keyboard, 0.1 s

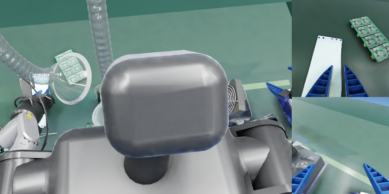R 467 949 504, -48 56 68, 81 0 58, 102. L -398 1096 517, 1 63 78, 98 -16 12, 24. Camera 1124, 0 91 41, 100 0 0

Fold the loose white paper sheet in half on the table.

L> a1 r2 s1
